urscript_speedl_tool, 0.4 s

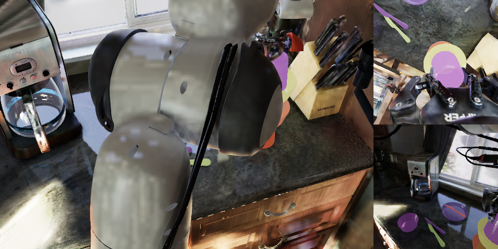R 207 595 774, 0 100 0, 68 0 73, 63. Camera 860, 0 72 69, 100 0 0

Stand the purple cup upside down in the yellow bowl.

speedl(in_tool([0.000, -0.001, 0.027, 0.00, 0.00, 0.00]), a=5)
rq_move(187)
